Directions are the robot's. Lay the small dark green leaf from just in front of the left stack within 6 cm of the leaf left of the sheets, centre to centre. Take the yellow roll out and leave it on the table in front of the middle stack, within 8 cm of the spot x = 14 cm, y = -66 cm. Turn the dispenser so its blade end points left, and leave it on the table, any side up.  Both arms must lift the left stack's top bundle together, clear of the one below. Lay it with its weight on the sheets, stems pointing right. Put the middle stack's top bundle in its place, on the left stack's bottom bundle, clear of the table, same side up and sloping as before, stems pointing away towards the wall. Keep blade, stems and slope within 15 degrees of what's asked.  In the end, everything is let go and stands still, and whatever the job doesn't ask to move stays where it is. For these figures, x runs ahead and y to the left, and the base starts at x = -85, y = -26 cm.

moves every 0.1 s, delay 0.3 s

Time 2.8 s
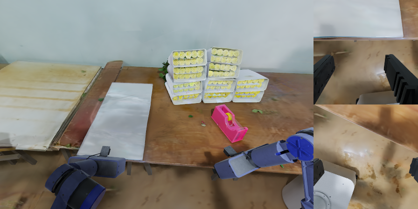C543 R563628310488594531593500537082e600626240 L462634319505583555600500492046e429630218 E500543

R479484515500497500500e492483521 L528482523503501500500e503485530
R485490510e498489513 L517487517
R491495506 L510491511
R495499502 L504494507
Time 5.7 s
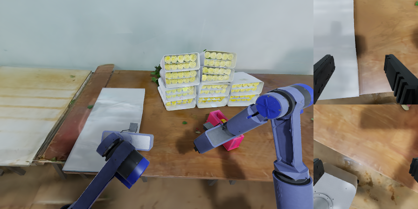C542 R545617327486594531590499544082e588616261 L480625339506579561599500490046e434621241 E500543

B518495494
B518495494
B518496494
B518496494
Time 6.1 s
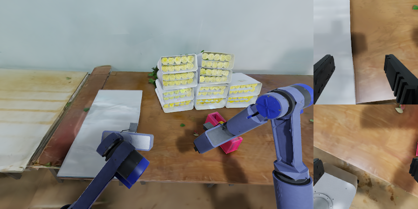C542 R547618326486594531590499543082e589617259 L482626338507579561599500489046e435622241 E500543

B519496494
B519496493
B519495494
B518495494
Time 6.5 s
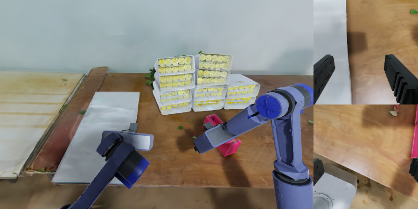C542 R547617328486594531590499544082e591616262 L482624340506579561600500490046e437621242 E500543

B518495494
B518496494
B518496493
B519496493
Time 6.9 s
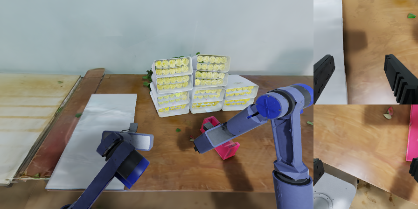C542 R544621324486594531590499543082e587620257 L479629336506579561599500489046e433625238 E500543

B519496494
B519495494
B518495494
B518495494
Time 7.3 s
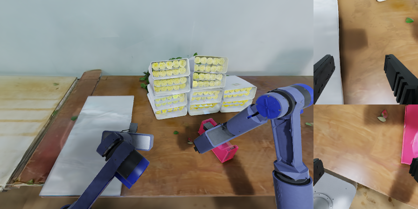C542 R545618327486594531590499544082e588616261 L480625339506579561599500490046e434622241 E500543

B518496494
B518496494
B518496494
B518495494
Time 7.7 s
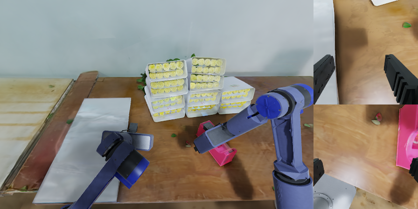C543 R541618322485594531589499545082e585617256 L476626333506579561600500491046e431623235 E500542

B519495494
B519495493
B519496494
B519496494
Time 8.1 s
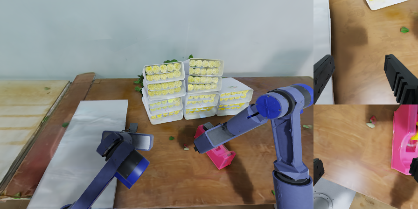C543 R544620326486594531590499543082e586618259 L479627338507579561599500488046e431624241 E500542

B518496494
B518496494
B518495493
B518495494
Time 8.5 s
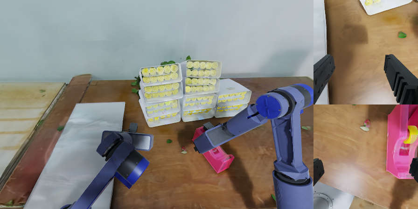C542 R544618327486594531590499543082e587616261 L480625340507579561599500489046e433622242 E500542

B518495494
B519496493
B519496494
B519496494
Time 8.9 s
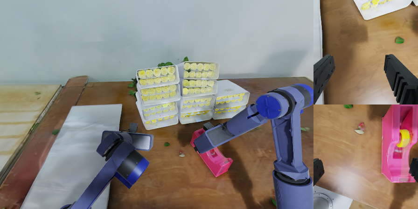C543 R547619325486594531590499543082e589618258 L483627337507579561599500488046e435624240 E500542

B519496494
B518495494
B518495493
B518495493
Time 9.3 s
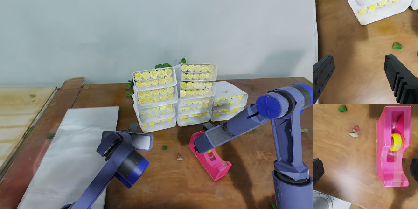C543 R544618324486594531590499543082e586617257 L480626337507579561599500488046e432623239 E500542

B518496494
B519496494
B519496494
B519496494
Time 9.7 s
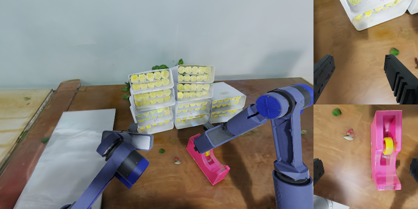C543 R547616327486594531590499543082e589614260 L482623339507579561599500489046e435620241 E500542

B518496494
B518496493
B518495494
B518495494
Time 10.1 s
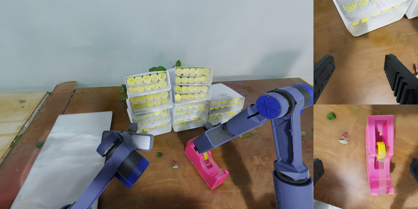C542 R546616324486594531590499543082e589615258 L481624336506579561599500489046e435621239 E500542

B514496495
B509498497
hold
hold
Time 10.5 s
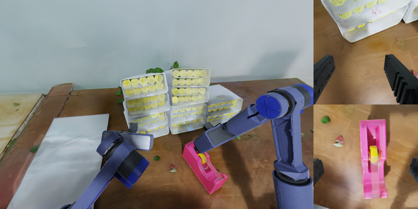C542 R546617328486594531590499544082e589615261 L482624339506579561599500490046e435621241 E500542

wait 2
R500503501499499500500
R501506501498499499500
R502514502494499497500
R502522502491498495500
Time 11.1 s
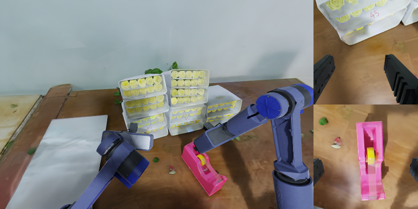C543 R546615327486594531590499544082e589613260 L481622339506579561599500489046e434619241 E500542

R502528503488498494500
R503533504486498493500
R503529504488498494500e503490511
R502524503490498495500e504490510
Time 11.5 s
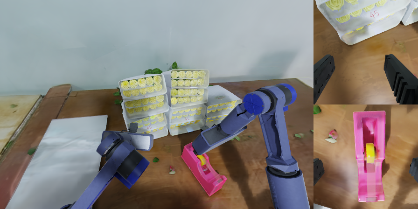C543 R547623327490598520589500545082e589612262 L481622339507579561599500489046e434619241 E500542

R502516502494498496500
R501509501497499498500
R500504501
hold
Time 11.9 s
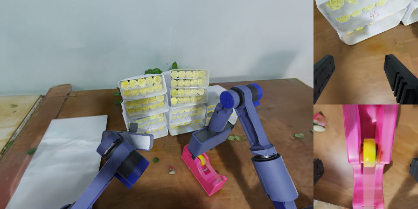C543 R547634329498600503588500548082e589608265 L481622339506579561599500489046e434619241 E500542

hold
hold
R501504500
R501508500
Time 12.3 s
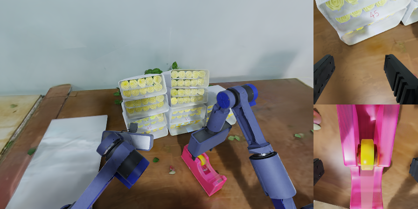C543 R548636329500600501587500549082e589607266 L481622339506579561599500489046e434619241 E500542

R500517500
R500524499499500499500
R501526499
R501526500
R501519499
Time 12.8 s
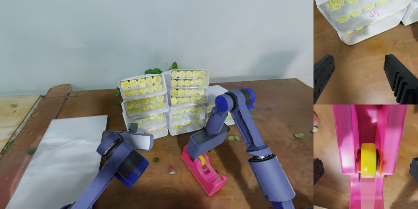C543 R547641329500600501587500549082e589609264 L481622339506579561599500489046e434619241 E500542

R500511499
R500506500500501500460
R500502500500501500460
R500500500500500500460
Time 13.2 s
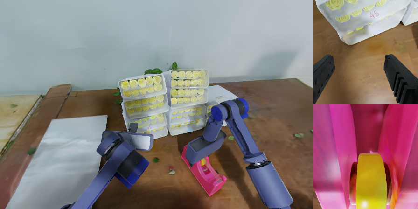C543 R548649329500600500587500549082e590612262 L481622339506579561599500489046e434619241 E500542

R500500500500500500460
R500500500500500500460
R500500500500500500460
hold
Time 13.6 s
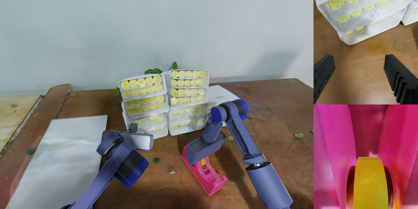C543 R548651329500600500587500548063e590612261 L481622339506579561599500489046e434619241 E500542

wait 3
R500494500
R500489500
R502485499499503500490
R502482500500506500490
R505489500500512500490
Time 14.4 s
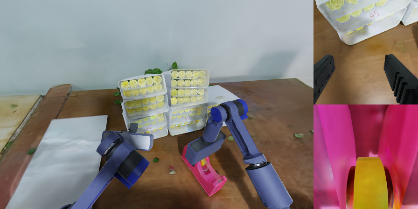C543 R548650329501600500588499548063e589612261 L481622339506579561599500489046e434619241 E500542

R508497499500517500490
R511500498500523500490
R513500497500528500490
R514500497500529500490
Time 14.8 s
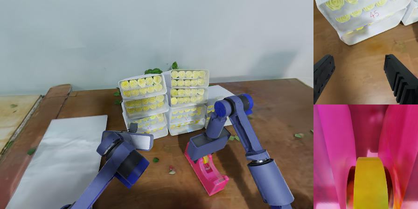C543 R550645329501600499594499535063e588611262 L481622339506579561599500489046e434619241 E500542

R514500497500530500490
R514500497500531500490
R514499497500531500490
R514500497500531500490
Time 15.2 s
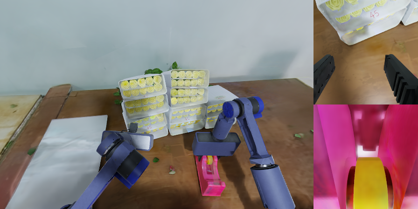C543 R555645328501600499600499498063e586614259 L481622339506579561599500489046e434619241 E500542

R514500498501531500490
R514500497500531500490
R514500497500530500490
R514500497500530500490
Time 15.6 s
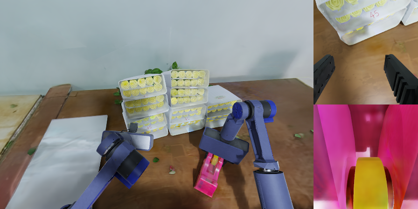C543 R562645326501600499584499446063e581616255 L481622339506579561599500489046e434619241 E500543

R513499497500530500490
R511499498500525501490
R510500498500521501490e480497495
R507503499500516500490e480497494
